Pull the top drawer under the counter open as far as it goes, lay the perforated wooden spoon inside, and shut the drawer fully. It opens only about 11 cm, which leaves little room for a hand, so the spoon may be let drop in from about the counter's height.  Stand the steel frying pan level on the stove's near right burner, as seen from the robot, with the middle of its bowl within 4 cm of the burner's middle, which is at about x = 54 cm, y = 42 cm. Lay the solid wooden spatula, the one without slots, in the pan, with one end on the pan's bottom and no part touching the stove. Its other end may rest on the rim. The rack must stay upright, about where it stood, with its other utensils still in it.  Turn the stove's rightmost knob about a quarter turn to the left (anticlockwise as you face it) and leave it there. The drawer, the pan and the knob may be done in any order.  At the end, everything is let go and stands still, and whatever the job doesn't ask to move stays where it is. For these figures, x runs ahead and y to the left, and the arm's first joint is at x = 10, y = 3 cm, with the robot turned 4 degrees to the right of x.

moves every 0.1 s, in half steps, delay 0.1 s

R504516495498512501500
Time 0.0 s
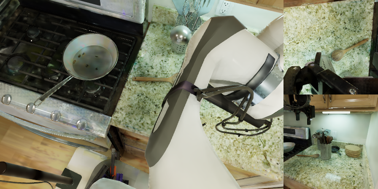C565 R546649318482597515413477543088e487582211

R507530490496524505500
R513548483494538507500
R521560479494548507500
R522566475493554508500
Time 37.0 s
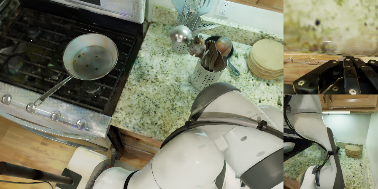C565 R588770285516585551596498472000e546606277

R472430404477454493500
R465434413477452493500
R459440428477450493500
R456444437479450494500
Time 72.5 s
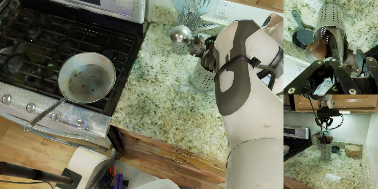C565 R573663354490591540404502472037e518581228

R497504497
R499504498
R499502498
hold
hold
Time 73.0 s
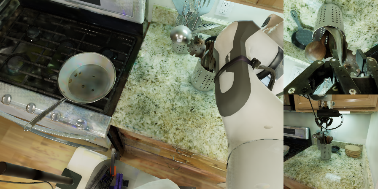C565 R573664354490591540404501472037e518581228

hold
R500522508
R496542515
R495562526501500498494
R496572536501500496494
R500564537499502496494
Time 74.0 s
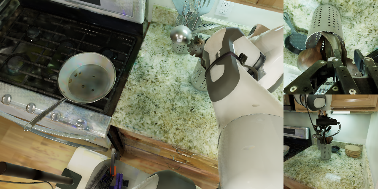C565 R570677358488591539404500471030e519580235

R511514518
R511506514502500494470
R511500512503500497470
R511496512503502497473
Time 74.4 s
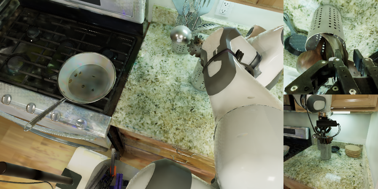C565 R570679358489592539404500471022e518580238

R509496511503502497483
R505496510501500496493
R502496509501500498494
R502496509501500498494
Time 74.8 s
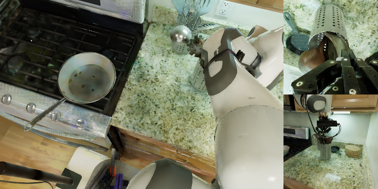C565 R571679359489591539404501472006e518580238

R502496509501500498494
R499480502
R497464495
R494442486
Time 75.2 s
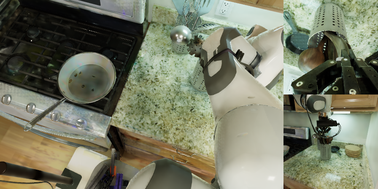C565 R570678359490591540404501471006e518580237

R491426474
R488404463
R484390454
R482382449
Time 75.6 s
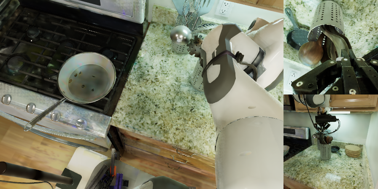C565 R569670358490591540404503471006e517580232

R480380446
R481380444
R481384444
R483386445
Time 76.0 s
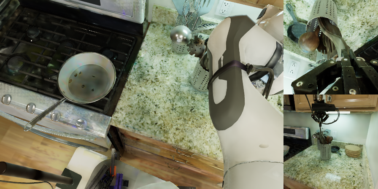C565 R565653353489591541405502470006e517582220

R483388445497506497494
R485388446495506496494
R485390446495506496494
R488398449495506496494
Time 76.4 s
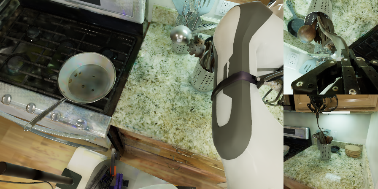C565 R561637347488590542405501470006e515584212

R491406452495506496494
R499436462493506496494
R505464470493506496494
R508486479493508496494
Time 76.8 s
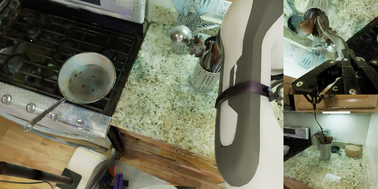C565 R559624343487590542405501469006e515585208

R511496484493508496494
R511498484493508496494
R511498484493506496494
R508496488495506496494
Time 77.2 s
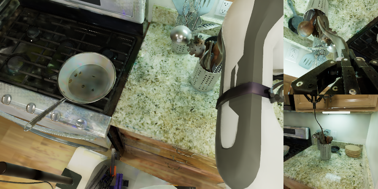C565 R559624342488590541405501470006e514585208

R507494492497504497494
R504496495
hold
hold
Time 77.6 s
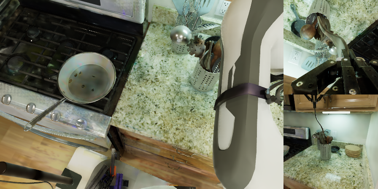C565 R560623340490591540404502472006e514585208

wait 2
R472514504498496508494
R444526507495494517494
R432530511496492522494
R416538517497488524494
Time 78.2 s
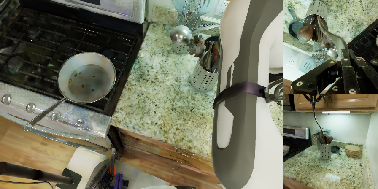C565 R557624340488592537404499471006e514585208

R407542519499486525494
R399544518500484527494
R418536516502486523494
R416534515504484522494
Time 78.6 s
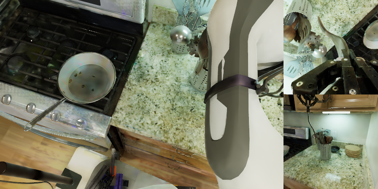C565 R546630342477591534407489466006e515585209

R413536514506482521494
R403540518508478521494
R421532514511480518494
R418530518514478517494
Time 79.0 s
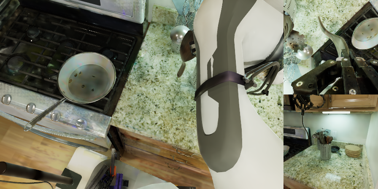C565 R535635343469590530410483460006e516585210

R413532519516476517494
R402534521518474518494
R420528518516478515494
R418530518517478513494
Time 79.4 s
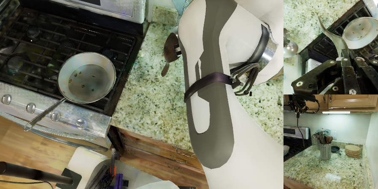C565 R524640346463588529415480451006e519586210

R413530519519476514494
R402532521521472514494
R418526516517478513494
R416526517519476512494e524510497
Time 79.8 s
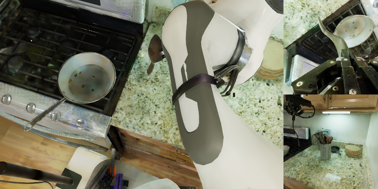C565 R513644348458586528422481441006e521586211

R413526519519476512494
R403528520522472511494
R418524516518478509494
R416522515518478509494
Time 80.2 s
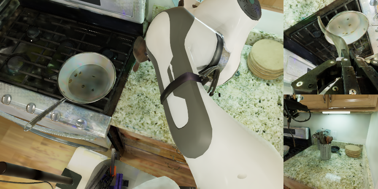C565 R502648350453584528429483431006e523587212

R411522518520478510494
R403524520522476511494
R418522516518480509494
R419522514516480509494
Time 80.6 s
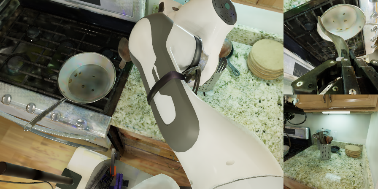C565 R491651353449581528437487423006e525587215

R416524517518480509494
R407526519518478511494
R423524515516482511494
R422526517514482510494
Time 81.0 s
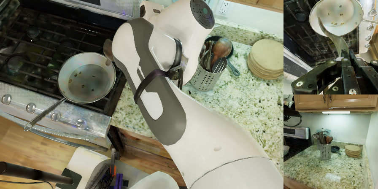C565 R479654355445579527446491417006e527586219

R420528518516482511494
R409530519516482511494
R427526514514486510494
R427534514512486510494
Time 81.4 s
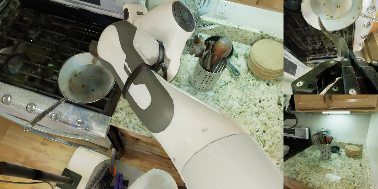C565 R467657357441576526453494412006e529585225

R427540514514486510494
R420548516513484512494
R436542511512488510494
R449558510510492509494
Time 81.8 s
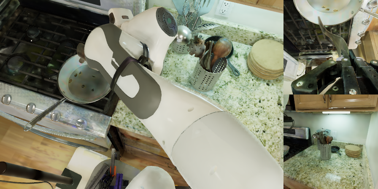C565 R457662359437573525460497408006e529584232

R462572510508494507494
R469572506507496506494
R489574495505498506494
R504572487505502504494
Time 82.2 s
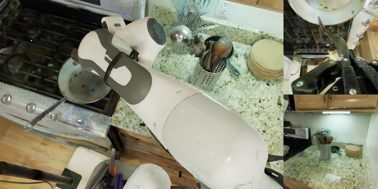C565 R451671360435572524464499407006e529584239

R522566473505506504494
R532562463503508505494
R534558456503508505494
R537554452503510505494
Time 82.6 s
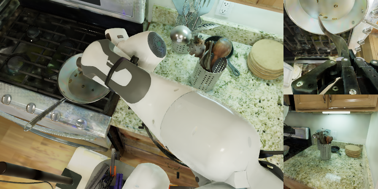C565 R454681357436573526462499408006e530584241

R540556449503510503494
R541566445500510500494
R541574445499510498494
R541578445499512496494
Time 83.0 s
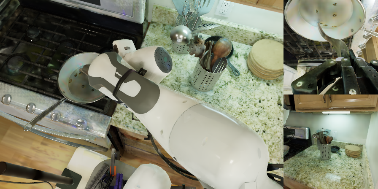C565 R459687353437573529458499409006e532585238

R536584448497510495494
R534588449497508495494
R529588452497508495494
R526588455498506493494e507502527
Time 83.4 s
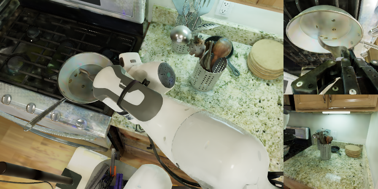C565 R464696348441575531454500411006e533586237

R520590460498506493494e509504542
R517592463498504493494
R516588467496504493494
R513582468496504493494
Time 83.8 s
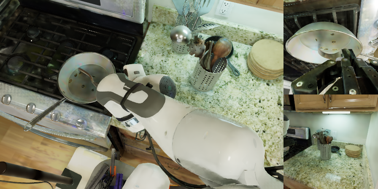C565 R467706344443576532451500413006e535587241

R512568472496502493494
R510558474496502493494
R509544478
R506532481
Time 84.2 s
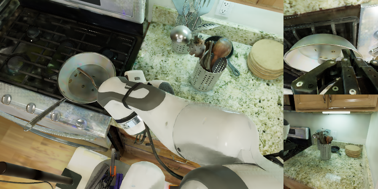C565 R469713342445578531450499413006e536588247

R505524483499500498540
R505520483499500498540
R505520483499500498540
R503518484501500498540
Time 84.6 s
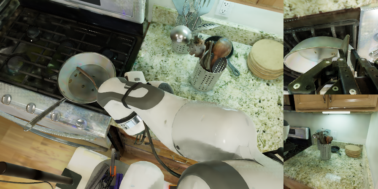C565 R469715342446579530450499413022e536588248

R514498479501500498533
R526474476500500500524
R534448477502502501515
R538434476500502500505
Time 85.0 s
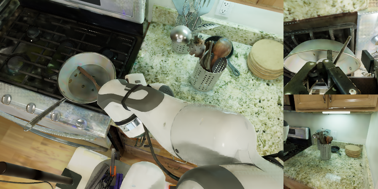C565 R471714340447579530450500413057e534587244

R529412479e437480359
R516390482e435492352
R508372486
R505360489
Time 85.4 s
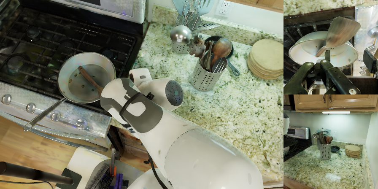C565 R474702338447579531450500413060e527584227

R507368492
R507380492
R505420489
R506454487
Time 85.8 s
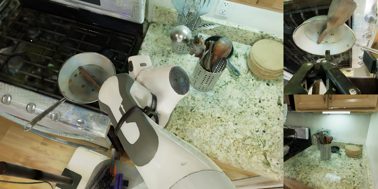C565 R474684338446578532450501413060e522586211

R506482487
R507494490494502498500
R509498490495502496500
R509498490495502496500
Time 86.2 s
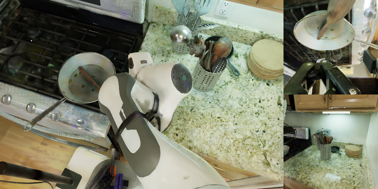C565 R474680338445577532450501413060e522588208

R509496492
R506494495
R502494499
hold
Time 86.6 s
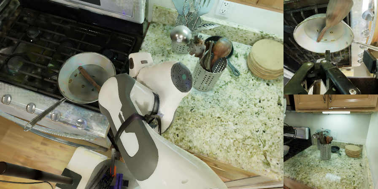C565 R475680337447579531450500414060e521588206

hold
hold
hold
hold
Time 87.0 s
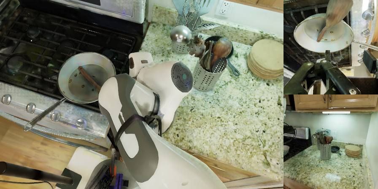C565 R475680337447579531449500414060e521588206

hold
hold
hold
hold
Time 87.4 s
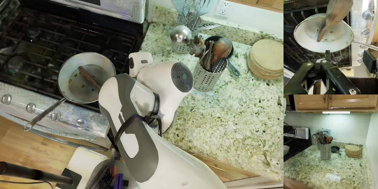C565 R475680337447579531449500414060e521588206

hold
hold
hold
hold
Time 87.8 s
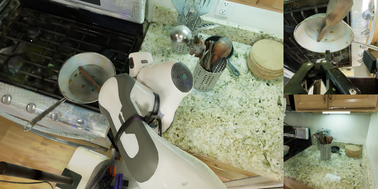C565 R475680337447579531449500414060e521588206

hold
hold
hold
hold
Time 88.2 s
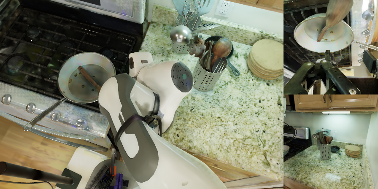C565 R475680337447579531449500414060e521588206

done
